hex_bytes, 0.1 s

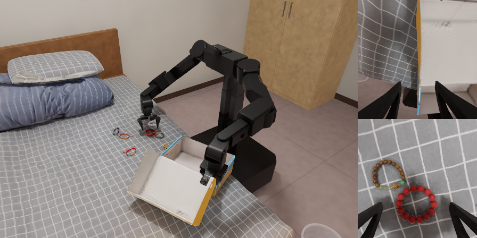R -192 1055 1432, 11 92 -37, -94 -2 -34, 98. L 142 860 792, -1 100 7, -86 -5 50, 49. Camera 1097, 0 56 83, 100 0 0

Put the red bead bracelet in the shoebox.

80080080080080080002F8008008008008008007F8
